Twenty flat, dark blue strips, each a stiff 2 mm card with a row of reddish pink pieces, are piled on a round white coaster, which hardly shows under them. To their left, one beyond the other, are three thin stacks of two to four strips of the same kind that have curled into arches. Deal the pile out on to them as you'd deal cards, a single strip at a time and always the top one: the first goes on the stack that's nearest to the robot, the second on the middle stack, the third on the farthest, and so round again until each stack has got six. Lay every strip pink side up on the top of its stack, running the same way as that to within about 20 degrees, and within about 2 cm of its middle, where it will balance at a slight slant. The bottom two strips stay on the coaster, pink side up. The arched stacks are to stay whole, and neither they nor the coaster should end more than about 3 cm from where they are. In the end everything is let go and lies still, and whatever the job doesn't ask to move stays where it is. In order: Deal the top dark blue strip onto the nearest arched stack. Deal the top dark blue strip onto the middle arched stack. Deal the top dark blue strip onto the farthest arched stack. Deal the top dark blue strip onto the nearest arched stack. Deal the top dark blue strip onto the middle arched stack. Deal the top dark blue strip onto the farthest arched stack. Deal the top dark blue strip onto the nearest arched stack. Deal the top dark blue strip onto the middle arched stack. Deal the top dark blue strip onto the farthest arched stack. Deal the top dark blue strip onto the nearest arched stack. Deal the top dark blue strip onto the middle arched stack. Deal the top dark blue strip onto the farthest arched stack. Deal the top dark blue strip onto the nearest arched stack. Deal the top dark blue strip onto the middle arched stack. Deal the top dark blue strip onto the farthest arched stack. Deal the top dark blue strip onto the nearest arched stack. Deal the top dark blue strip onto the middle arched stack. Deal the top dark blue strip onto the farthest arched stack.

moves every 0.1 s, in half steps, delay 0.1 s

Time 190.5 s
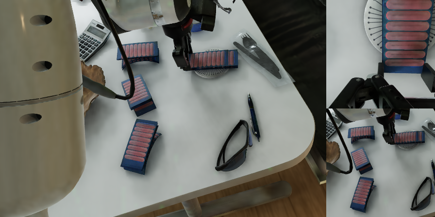C551 R474676418500600500488500401056e470534329

R498482499500500500489
R498468499
R499454497
R501452496
R502456489
R500468486
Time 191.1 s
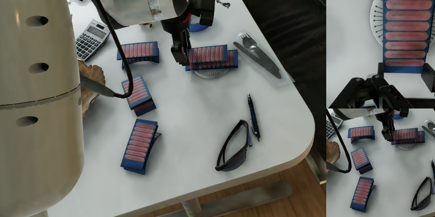C551 R474672420500600501488501401056e469532328

R499478483
R498486482
R498488482
R497490483
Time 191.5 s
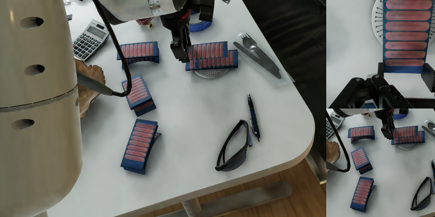C551 R474670420501600501488501401056e469531327

R497490486
R497494491
R496496495
hold
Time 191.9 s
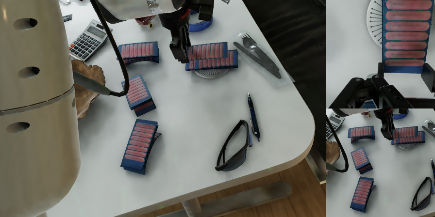C551 R474668418501600500488500401056e469530326

hold
hold
hold
hold
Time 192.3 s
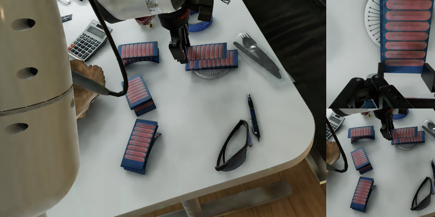C551 R474668418500600499487499401056e469529326

hold
hold
hold
hold
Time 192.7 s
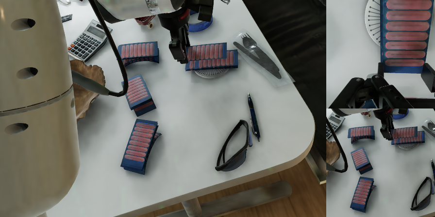C551 R474668418500600499488499401056e469529326

hold
R488494507502498501490
R473484511501496503490
R448474521501494506490
R429468528500494507490
R425466530500494507490
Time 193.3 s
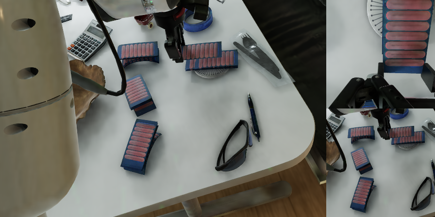C551 R469667419498600500490500401056e468529326

R419474533500492507490
R416482533498492506490
R412490536498492506490
R437498530499494504490
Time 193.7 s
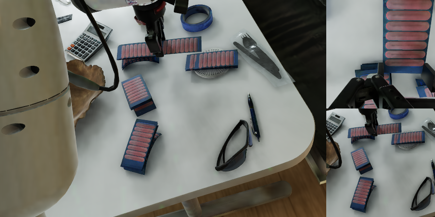C551 R456662423494600500494500400056e466528326

R435504534499496504490
R431510536498496506490
R419510543499496509490
R435512537498496506490
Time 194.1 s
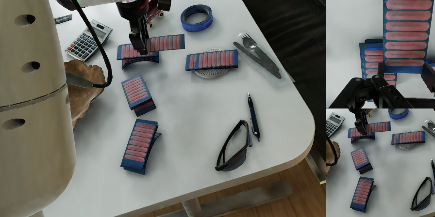C551 R446661426491600500498500400056e463529327

R437516538498496506490
R441518535
R443520536499498504490
R446520534499498504490
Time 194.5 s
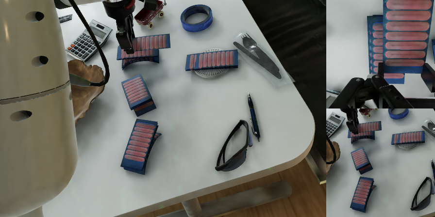C551 R436661429488599500502500400056e461532330

R454520530
R466524526
R476528522
R482530520
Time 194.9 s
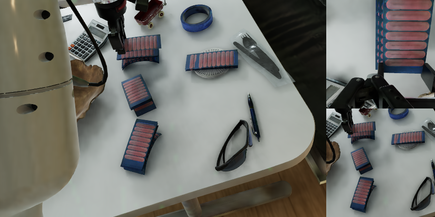C551 R430662431486599500504500400056e460535332

R486530517499504502490
R488530518
R488528518
R487524520
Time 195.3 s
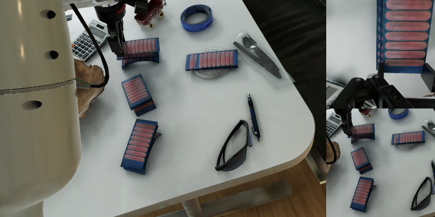C551 R428665431485599499505500400056e460537334

R488520518
R491516518
R492514519
R493514517
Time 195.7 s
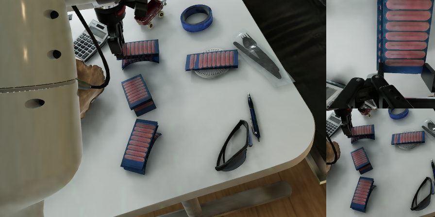C551 R427666431484599498505499400056e459538334

R493514517
R496514514
R500512512501504498514
R503506509501502498514
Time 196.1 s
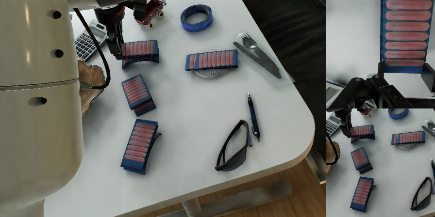C551 R426668433484599499503499400056e459540335

R506502506502500497514
R508500503501500496505
R506498499
R504498498
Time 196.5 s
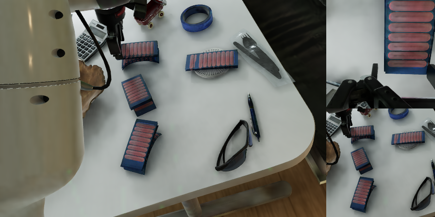C551 R426668434484599499502500400070e459541336

R503498495
R505498496
R505498496
R502498497
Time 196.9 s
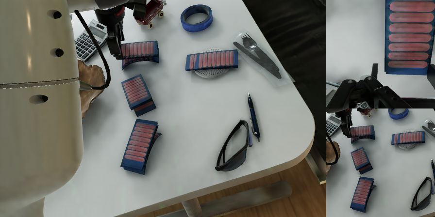C551 R426668434485599500503500400070e458541336

R501498496
R501498496
R501498496
R501498496
R501498496
R508484496
R516470494
R545466486
R572468478499502497500
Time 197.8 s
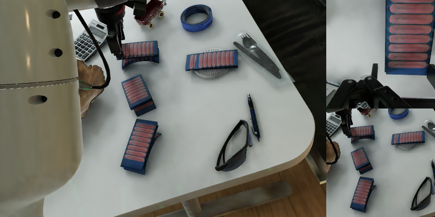C551 R427667434486599500502500400070e459540335

R584476471
R591486464499502497500
R591492459
R592494458499500497500
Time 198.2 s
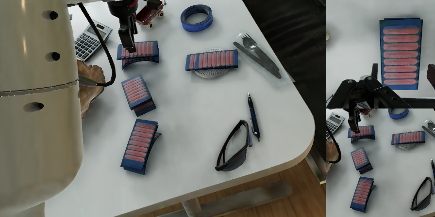C551 R439664433488599500499500400070e462536333

R568496466
R569496468501498498500
R570496470502498497500
R582496470
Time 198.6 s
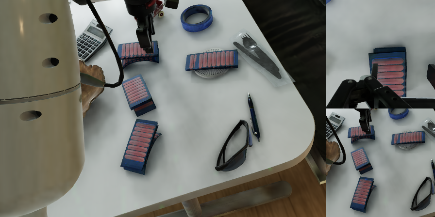C551 R452664429490599498497498400070e466534330

R567496475
R570496474504498498500
R575498473504500498500
R584498471
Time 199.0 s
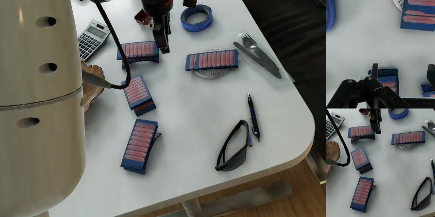C551 R463664426492600498495498400070e469532328

R566498476504498498500
R569498476
R571498475504498498500
R581498472505498496500
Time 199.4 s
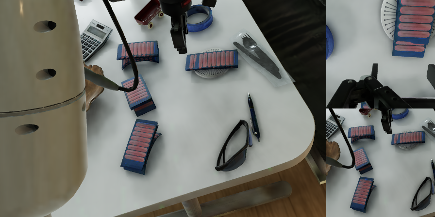C551 R475664423494600498493498400070e472531326

R566498476
R567498475504498498500
R570500474504498498500
R580500473504498498500
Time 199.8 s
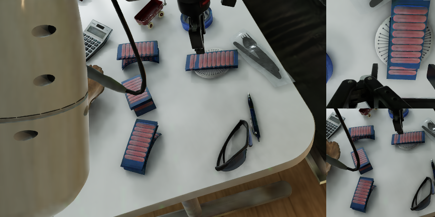C551 R486664420496600498491498400070e475530325

R565502478
R559516479504498498500
R550528482
R546536485504496498500
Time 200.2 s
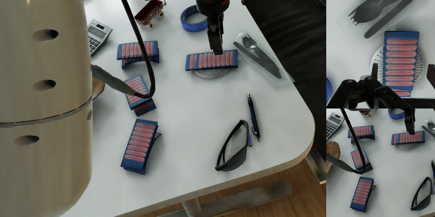C551 R498664417498600498489498401070e478530323

R541540489
R528536494
R517536499504496501500
R508536503504496501500
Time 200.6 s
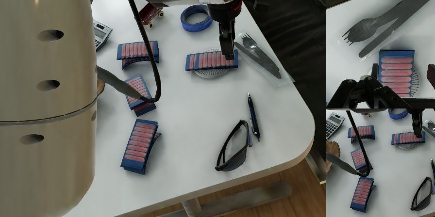C551 R504668414500600498488498401070e480532324

R504536505504496501500
R501536506
R503534507
R503534507
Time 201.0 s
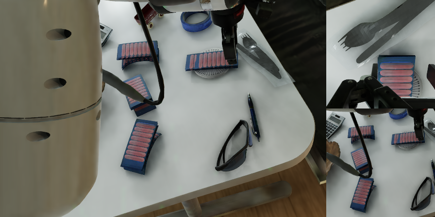C551 R504671414500600498489498401070e480533325

R503532509
R503528509
R502522511
R501518513
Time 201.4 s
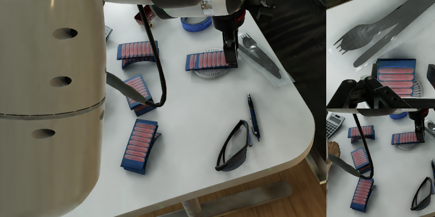C551 R505674413500600498489498401070e481534325

R501514513
R501514513
R502512511
R502510508
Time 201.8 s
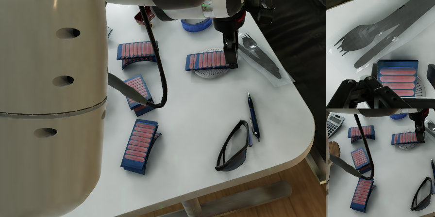C551 R505675414500600499489499401070e481535326

R501506506
hold
hold
hold
